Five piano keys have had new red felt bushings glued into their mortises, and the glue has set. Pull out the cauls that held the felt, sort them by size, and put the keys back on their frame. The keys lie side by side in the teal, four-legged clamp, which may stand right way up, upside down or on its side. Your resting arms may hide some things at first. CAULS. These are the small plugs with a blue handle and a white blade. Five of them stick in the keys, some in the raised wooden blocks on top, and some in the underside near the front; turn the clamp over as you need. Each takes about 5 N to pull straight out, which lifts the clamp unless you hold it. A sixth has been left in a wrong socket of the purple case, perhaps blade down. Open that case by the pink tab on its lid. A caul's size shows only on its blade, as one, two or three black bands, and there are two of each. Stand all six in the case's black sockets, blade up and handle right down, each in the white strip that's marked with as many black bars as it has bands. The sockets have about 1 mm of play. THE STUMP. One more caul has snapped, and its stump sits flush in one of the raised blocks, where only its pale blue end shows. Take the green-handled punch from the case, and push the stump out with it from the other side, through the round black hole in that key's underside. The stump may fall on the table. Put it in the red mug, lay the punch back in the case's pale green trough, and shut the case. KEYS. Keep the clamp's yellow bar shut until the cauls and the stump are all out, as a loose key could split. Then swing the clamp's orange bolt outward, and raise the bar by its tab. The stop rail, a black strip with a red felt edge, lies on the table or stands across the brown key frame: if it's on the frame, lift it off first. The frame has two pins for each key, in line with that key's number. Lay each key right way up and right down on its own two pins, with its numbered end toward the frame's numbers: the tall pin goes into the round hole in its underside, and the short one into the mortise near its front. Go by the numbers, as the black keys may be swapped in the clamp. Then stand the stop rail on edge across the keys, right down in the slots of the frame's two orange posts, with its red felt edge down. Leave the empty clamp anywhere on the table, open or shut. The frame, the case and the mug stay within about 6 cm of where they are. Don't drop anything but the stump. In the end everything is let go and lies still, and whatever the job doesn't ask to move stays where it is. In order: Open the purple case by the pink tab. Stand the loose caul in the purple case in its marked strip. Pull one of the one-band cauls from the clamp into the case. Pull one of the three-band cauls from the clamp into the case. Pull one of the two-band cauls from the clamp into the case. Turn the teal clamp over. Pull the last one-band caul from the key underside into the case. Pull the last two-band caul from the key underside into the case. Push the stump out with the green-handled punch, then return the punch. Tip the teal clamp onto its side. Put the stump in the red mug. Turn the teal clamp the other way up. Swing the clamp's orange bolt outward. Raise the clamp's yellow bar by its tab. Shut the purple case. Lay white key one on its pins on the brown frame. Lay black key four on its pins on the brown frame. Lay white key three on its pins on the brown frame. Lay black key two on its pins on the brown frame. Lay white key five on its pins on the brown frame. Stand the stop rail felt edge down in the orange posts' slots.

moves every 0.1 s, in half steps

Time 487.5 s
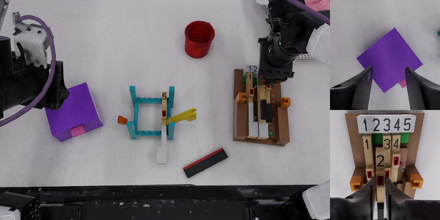C567 R565652342508595531599496486013 L435632325516572567597500476050

R494498525513496506490
R495484522511496505490
R495484515506496506490
R497486510505496506490
R498486506503498505490
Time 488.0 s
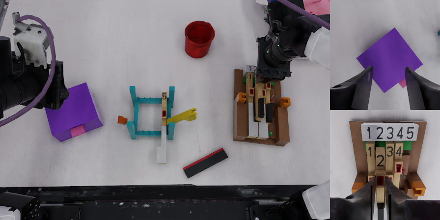C567 R564653344507594534599498487013 L435632325516572567597500476050

R498486506
R501486504
R501486504
R501486504
R501486504
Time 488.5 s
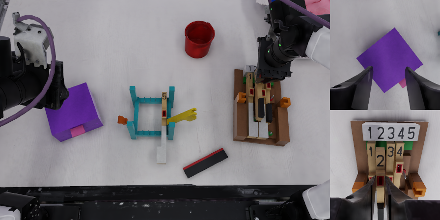C567 R564653345505594534599499488013 L435632325516572567597500476050

R501488504
R501490503
R500492500
R501494498
R501494498
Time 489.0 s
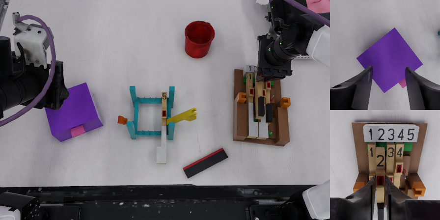C567 R564652345505594535599499487013 L435632325517572567597500476050

R500496500
R500496500
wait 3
R502506501
R502512501
R501518503
R501524503499498497490
R501524503
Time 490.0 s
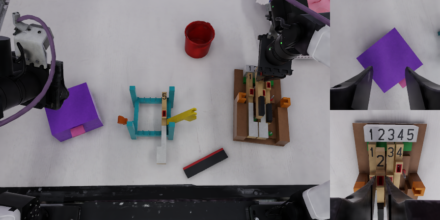C567 R564651345505593536599499488013 L435632325517572567597500476050

R502524501
R503524499
R503524499
R503524497
R502524492
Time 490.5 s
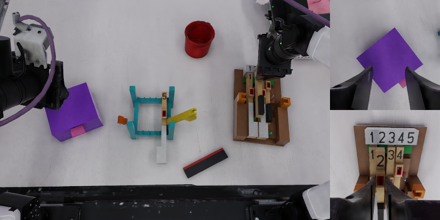C567 R564651346505593537599500488013 L435632325517572567597500476050

R502520492
R502514494
R503506499
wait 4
R500506500
R500512500498502499490
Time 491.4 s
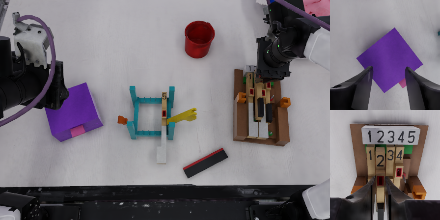C567 R564654345506593535599498488013 L435632325517572567597500476050

R500518500496502499490
R500520500
R499516502496500501490
R499514502
R499514502500500500490
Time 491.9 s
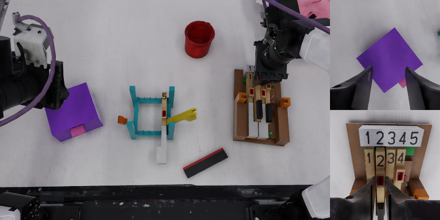C567 R564658345506594532599497488013 L435632325517572567597500476050

R499512502504500501490
R499514502
R499512502
R499504502
R501502503
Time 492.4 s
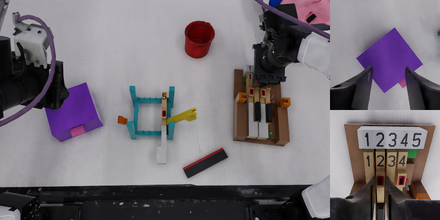C567 R564660345506594533599498488013 L435632325517572567597500476050

hold
hold
R501500503502500501514
R501500503502500501514
R501500503502500501513
R495498503
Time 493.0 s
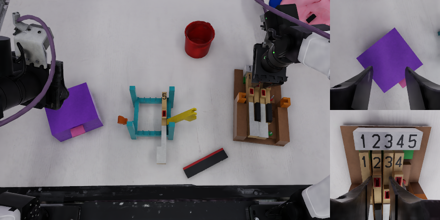C567 R566660345508594534599496488025 L435632325517572567597500476050

R491498501
R491498501
R491498501
R494484500
R494468500
R494434500
R494400500
R491368501
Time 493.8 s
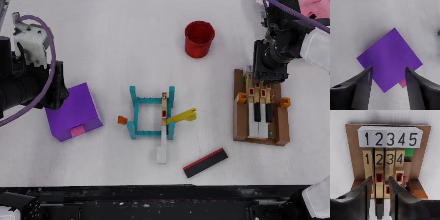C567 R565655346506594533599498489025 L435632325517572567597500476050

R490354497
R464348474498500499500
R435350453492500500500
R392382431485496500500
R371416418482498497500
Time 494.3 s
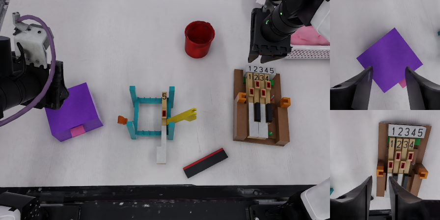C567 R551630346500593537600502493025 L435632325517572567597500476050

R363460407476500495500
R363484409475504492500
R366496420478506491500
R366498425480508492500
R368504432483508493500
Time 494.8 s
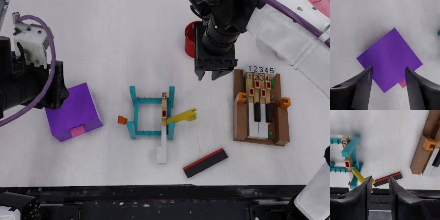C567 R518628331497597525600503501025 L435632325517572567597500476050

R372512435485508493500
R398556445488508492500
R421594452488508490500
R453600469492508491500
R466592483495508494500
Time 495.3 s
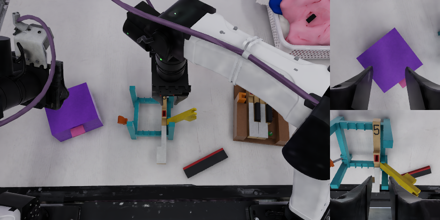C567 R499641321500599517600500501025 L435632325517572567597500476050

R478556495501506498500
R485524502
R494504500
hold
R502500492
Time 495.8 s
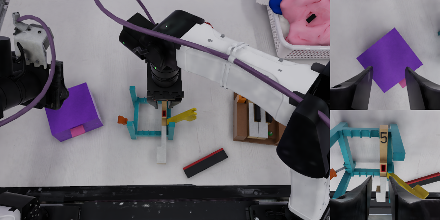C567 R497646322498598518600502499025 L435632325517572567597500476050

R505500491498502493500
R507500492498500493500
R508500494498500493500
R509500499
R506498502
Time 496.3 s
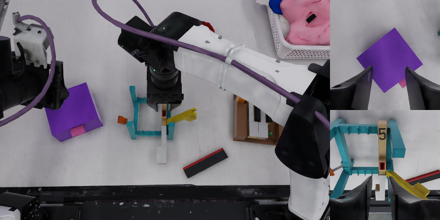C567 R497647321500599516600500498025 L435632325517572567597500476050

R503496503
R500494506
R498494506
R498494506
R499498502
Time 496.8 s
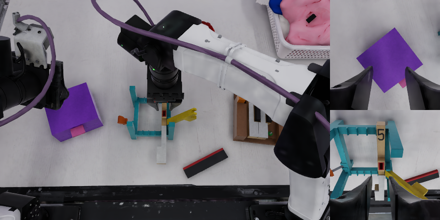C567 R497646321501598517600499498025 L435632325517572567597500476050

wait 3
R500516500
R500530500
R500540500
R503538499
R500534500
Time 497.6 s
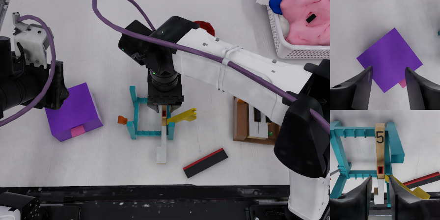C567 R498649321501599517600499498025 L435632325517572567597500476050

R499532502
R500534500
R503530499
R502528501
R502530501
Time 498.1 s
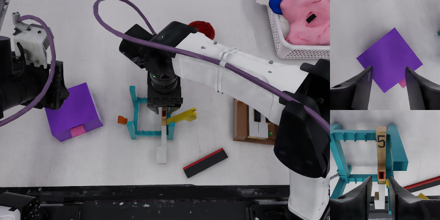C567 R497652321500598518600500498025 L435632325517572567597500476050

R503534499
R503530499
R503526499
R503520499
R504518499
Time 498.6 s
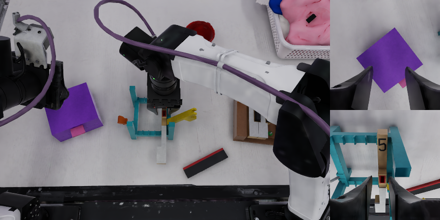C567 R497654321500598518600500498025 L435632325517572567597500476050

R505518497
R505516497
R503510499
R502504501
hold
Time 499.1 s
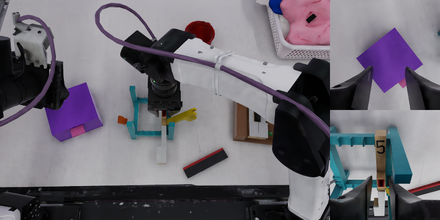C567 R497656321501598518600500498025 L435632325517572567597500476050

hold
hold
R502498501501500498475
R500500500501500498475
R500498500501500498484
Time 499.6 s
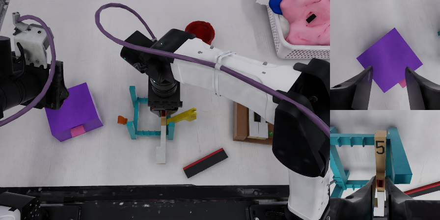C567 R497657321501598518600500498013 L435632325517572567597500476050

R502498501501500498488
R502500501501500498488
R502498501501500498488
R502488501
R502478501
R502458501
R497436501
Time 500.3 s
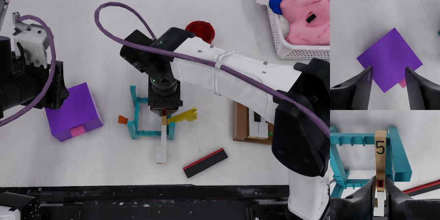C567 R498655321502598518600498498013 L435632325517572567597500476050

R497408501
R498390499
R502382494
R505384489
R524400482495500496490
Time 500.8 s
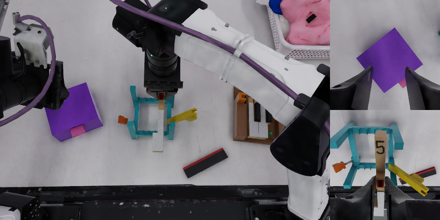C567 R496637324499598521600501498013 L435632325517572567597500476050

R541412477491500495490
R574428477492500493490
R598430482493500496490
R638440501496502499490
R670440511501504504490
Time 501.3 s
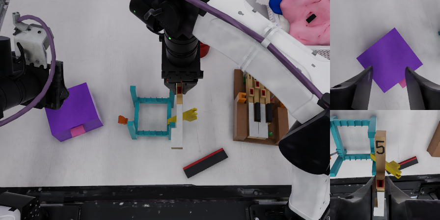C567 R510627324505598517600495496013 L435632325517572567597500476050

R686458520502504507490
R678476528503502509490
R661504536505500512490
R649524540507496513490
R646532543508496513490
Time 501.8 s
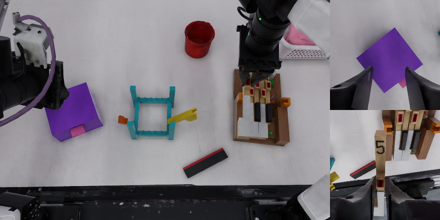C567 R548629329509599512599493486013 L435632325517572567597500476050

R644530549510494514490
R633532550515494513490
R623540549515492511490
R579558537515488511490
R540572531515488511490
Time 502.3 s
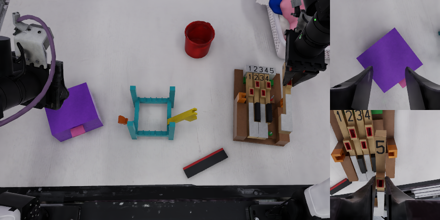C567 R576640334508599511598494482013 L435632325517572567597500476050

R507578525514488509490
R490576526514490509490
R487546529516492509490
R487524527514494509490
R488504526512496508490
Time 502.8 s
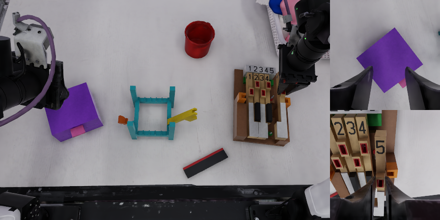C567 R577651335507599514599495486013 L435632325517572567597500476050

R488498519510498509490
R488498513508498509490
R488498511506498508490
R489498507506498508490
R492498504503498505490
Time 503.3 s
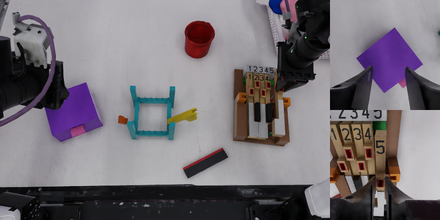C567 R576651337504599517599498487013 L435632325517572567597500476050

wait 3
R503496499
R503496499
R503496499
R503496499
R503498499
hold
hold
R502504501502500501490 L528502484497510501494
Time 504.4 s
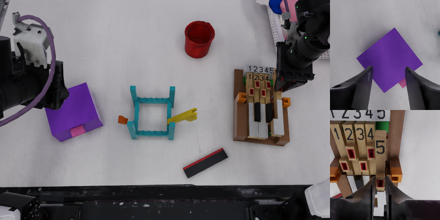C567 R575652337503599517599500488013 L435632325517572567597500476049

R502512501503500503490 L557502465495520503494
R501518503503498505490 L601504439492534506500
R501520504505498506490 L622504419489538507500
R497512510505498506490 L629504408489540509500
R495508509 L625502407489536509500
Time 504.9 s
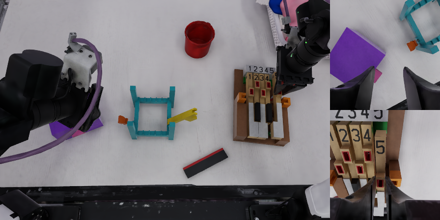C567 R576655337501599517599501488013 L459634312533576556585501447044

R495502509 L623498415491532510500
R496502507 L625496422491532510500
R496502505 L629502429493532510500
R499502504 L632510434493532510500
R499502504 L634532447493530508500
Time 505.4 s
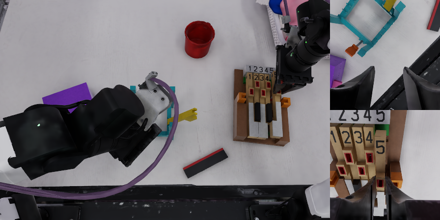C567 R575655337500598518599502488013 L486637294541583538565502424044

L638546459494530506500
L642562475495530503500
L648566481494532498500
L631564489496528492500
L612560491499526489500
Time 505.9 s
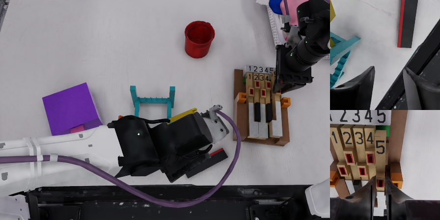C567 R575655338500598518599503488013 L508654288539589524550502413044

L575552496502518488500
L550546501504512489500
L533526502504508489500
L517518499502506492500
L506514495
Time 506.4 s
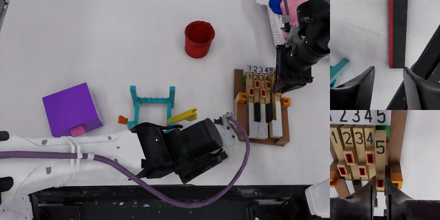C567 R575655338500598518599503488013 L516660289546586523546500411044

L500512494
L495514494
L494516494499504504500
L494514494499504504500
L495510494
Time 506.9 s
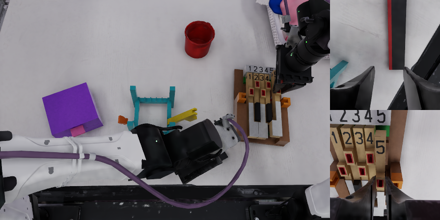C567 R575655338500598518599503488013 L516662289546586523545500410044

L497504497
hold
hold
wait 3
R500504500 L507520490502498501500
R500508500 L512536483502496501500
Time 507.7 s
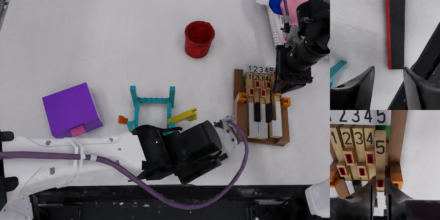C567 R575655338500598518599503488013 L516663287546586522543500410044

R499510502498500499490 L513548477502492501500
R500510500 L508538488500490500500
R500514500 L506516502501488498500
R500514500496500499490 L507498513502490494500
R499514502 L504494514503490497500
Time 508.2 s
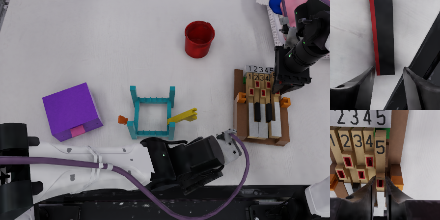C567 R575657338500599516599502488013 L518669283545587521542499409044

R500516500 L502496513503492497500
R499516502502500501490 L498498512503492499500
R500514500506500500490 L499498510503492499500
R498516499506500500490 L498504508500494500500
R499510502506500500490 L498512506
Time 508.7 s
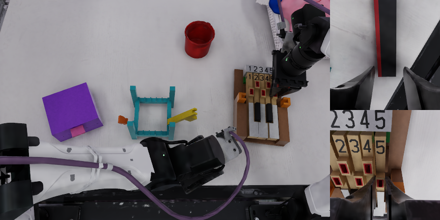C567 R575661337500599516599502488013 L518668284546586523545500411044

R499504502 L497516503
L497522501
L497524501
L497522501
L499516502
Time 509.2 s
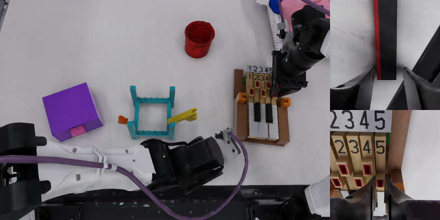C567 R575661337500599517599502488013 L518671284546586523546500411044

L498512499
L496512499
L494514498
L494514500
L492514500
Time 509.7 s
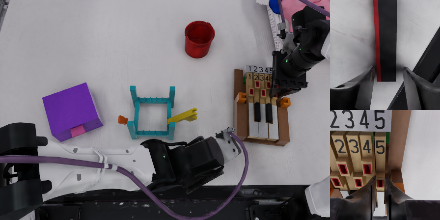C567 R575661337500598518599502488013 L519671285547585524546500411044

L492512498
L490512497
L490512497
L490512497
L490512497
L492512498
L492512498
L489512501499500504500
L487514502499498502500
L487514502
L485514502
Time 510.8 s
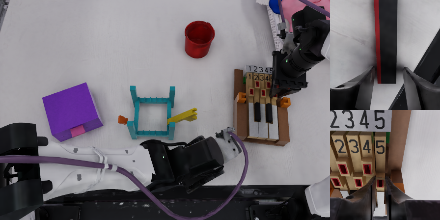C567 R575661337500598518599502488013 L520670285548584525546500411044

L483514501498498506500
L482514498498498508500
L482514498498500508500
L482514498498498508500
L482514498498500508500
L482514498498498508500
L482514498498500508500
L482514498498500508500
L482514498498500508500
L482514498498498508500
L482514498498498508500
L488510498498500506494
L494506500499500502494
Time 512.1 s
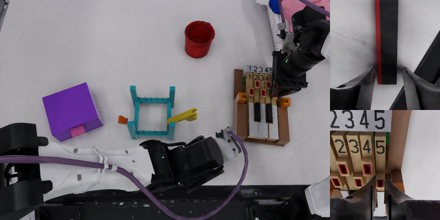C567 R575661337500598518599502488013 L520670286549583526546500411040

R499500502500500500514 L494506500499500502460
R499500502500500500508 L492506500499500504461
R499500502500500500507 L490506499498500506472
R494498500 L490506497498500506471
R495498496 L490506497498500506471
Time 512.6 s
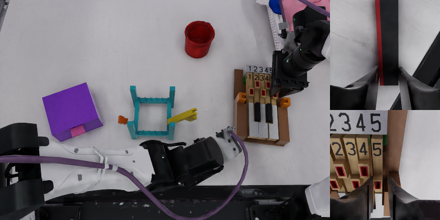C567 R577661338501598519599501488021 L520670286549583526546500411029

R495498496 L490506497
R495498496 L490506497
R495484496 L490496497
R495468496 L490486497
R495434496 L490462497
R495400496 L490436497
R495374496500500500509 L494396498
R495362488501500498509 L498358499
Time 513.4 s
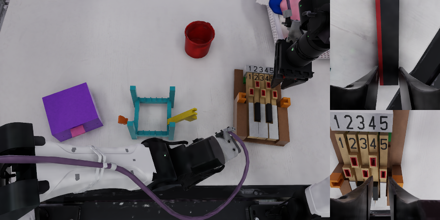C567 R575653340498598520599505488022 L518670285544586524546501411029

R465348479507502511508 L508330502500500492490
R436340472514504521500 L519312506503500484490
R392350469524504537500 L518302508503498482490
R365366468531506547500 L510302507503498484490
R345386473537508557500 L500310534498486474490
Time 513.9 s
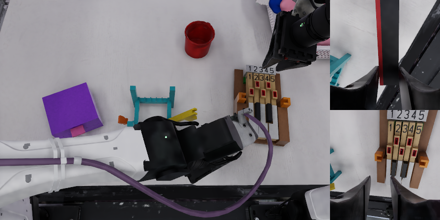C567 R561628340483593532597521490029 L519647286543587524546501411029

R338400481539510563500 L490318560492474460490
R339414492540512565500 L480348598484458443490
R339412506544514566500 L481370620482448429490
R365418517541516557500 L493386630482442417490
R392420523539516550500 L502400628482442411490
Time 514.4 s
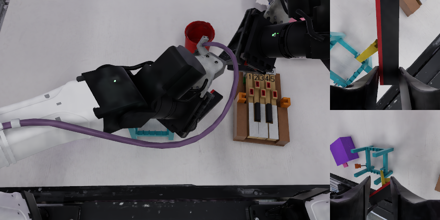C567 R527614334451571551581559497029 L512631307555578531570478432029

R440436530529516534500 L512400629484444405490
R477454528521514519500 L519390634487444402490
R499464525516512509500 L523380620495450408490
R507474517511510504500 L527374603501458416490
R508480513510508501500 L530384564508476435490
